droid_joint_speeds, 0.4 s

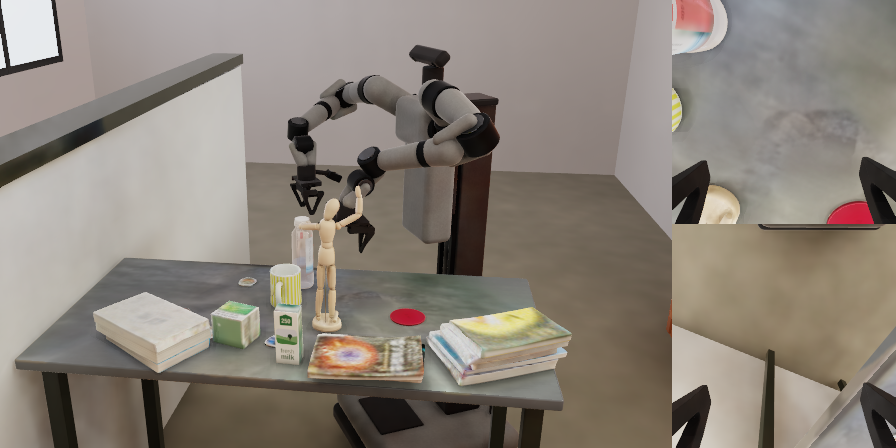R joints -30 78 -39 -136 -36 -46 -73, 304 -174 135, 0 3 -100, -1 100 3, 89. L joints -50 77 -69 -142 -1 51 -52, 315 178 128, 4 -10 -99, -100 0 -4, 89. Camera 921 1758 819, -32 -88 -34, -94 35 0

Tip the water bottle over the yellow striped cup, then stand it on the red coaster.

[0.00, 0.00, 0.00, 0.00, 0.00, 0.00, 0.00, 0.01, 0.12, 0.36, -0.01, 0.26, 0.84, -1.06, 0.81, 0.01]
